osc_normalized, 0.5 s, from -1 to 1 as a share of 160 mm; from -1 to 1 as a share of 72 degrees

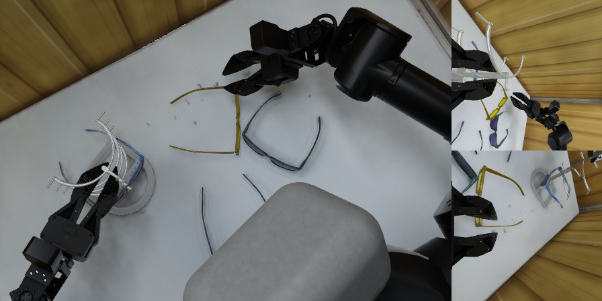R 449 -145 75, 29 64 -71, 91 -42 0, 25. L 373 143 193, 57 -78 -25, -82 -57 -6, 12. Camera 159 23 1115, 15 -9 -98, -49 -87 0

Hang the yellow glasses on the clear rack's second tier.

[0.036, 0.078, -0.231, -0.006, 0.001, -0.005, 0.44, 0.000, 0.000, 0.000, 0.000, 0.000, 0.000, 0.86]
